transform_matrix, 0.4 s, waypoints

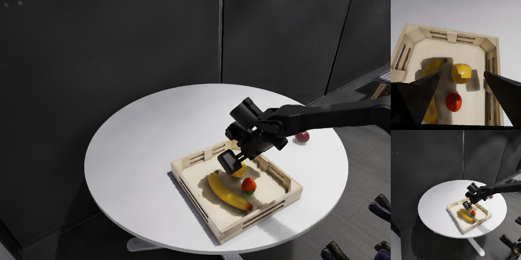R 619 119 89, 55 -6 -83, 1 -100 8, 86. Camera 215 545 600, 68 -46 -57, -58 -81 -4
matrix: 0.833 0.010 0.554 0.619 0.053 -0.997 -0.061 0.119 0.551 0.080 -0.830 0.089; gripper: 0.086

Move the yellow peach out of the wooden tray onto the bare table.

matrix: 0.833 0.014 0.554 0.632 0.056 -0.997 -0.058 0.113 0.551 0.079 -0.831 0.033
